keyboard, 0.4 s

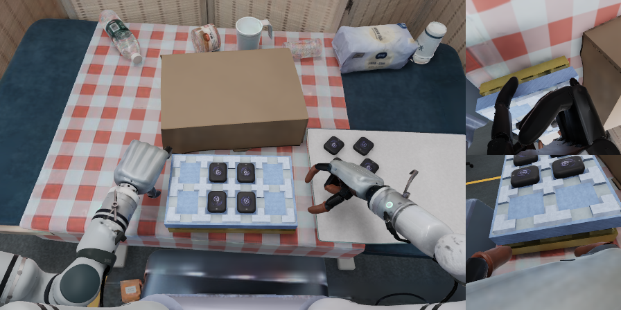R 193 659 280, -78 62 -7, 7 19 98, 68, tips -6 81 137, -11 136 158, -17 76 90, -33 82 79, -47 83 64. L -149 656 325, 45 88 15, 20 -26 94, 75, tips 30 82 134, 44 145 144, 33 86 79, 49 84 69, 60 88 52. Camera 723, 2 87 50, 100 -2 0

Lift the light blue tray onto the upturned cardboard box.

R> a8 r1 s9 k2 e5 j4 z6 L> x1
